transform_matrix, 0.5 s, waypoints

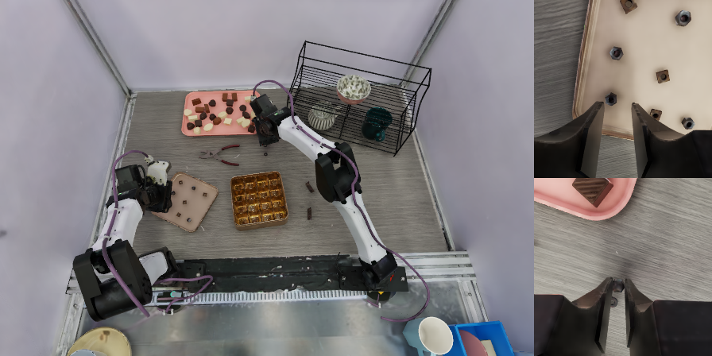R 477 28 33, 47 20 -86, 34 -94 -4, 13. L 228 353 43, 53 -11 -84, -19 -98 1, 30. Camera -133 0 939, 45 2 -89, 2 -100 -1
right matrix: 0.817 0.335 0.469 0.477 0.269 -0.941 0.205 0.028 0.510 -0.041 -0.859 0.033; gripper: 0.013
left matrix: 0.824 -0.195 0.533 0.228 -0.159 -0.981 -0.114 0.353 0.544 0.009 -0.839 0.043; gripper: 0.030

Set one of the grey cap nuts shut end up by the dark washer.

right matrix: 0.820 0.334 0.465 0.476 0.287 -0.942 0.172 0.024 0.496 -0.007 -0.868 0.018; gripper: 0.000
left matrix: 0.820 -0.178 0.545 0.233 -0.146 -0.984 -0.102 0.359 0.554 0.004 -0.833 0.043
